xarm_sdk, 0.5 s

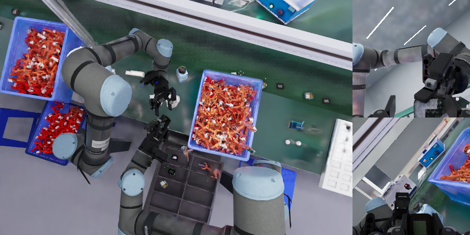R 239 77 247, 97 -21 -12, -23 -62 -75, 36. L 269 96 255, -84 -37 39, -53 72 -45, 67. Camera 149 1 1008, 15 4 -99, 29 -96 0
right.set_servo_cartesian([239.0, 77.2, 247.1, -99.5, -40.8, -96.1])
right.set_gripper_position(346)
left.set_servo_cartesian([269.1, 96.5, 254.9, -48.9, -53.0, 79.1])
left.set_gripper_position(653)

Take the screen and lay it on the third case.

right.set_servo_cartesian([237.1, 72.0, 238.5, -100.3, -40.3, -97.4])
right.set_gripper_position(0)
left.set_servo_cartesian([267.0, 96.0, 252.6, -49.1, -53.0, 79.2])
left.set_gripper_position(656)
